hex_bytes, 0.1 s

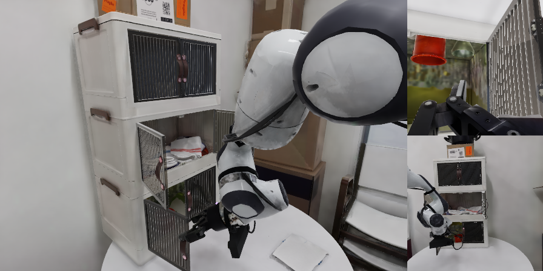R -64 471 604, -76 55 34, -41 0 -91, 87. Camera 650, 0 26 97, 100 1 0

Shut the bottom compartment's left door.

8037738018217FE81C01D
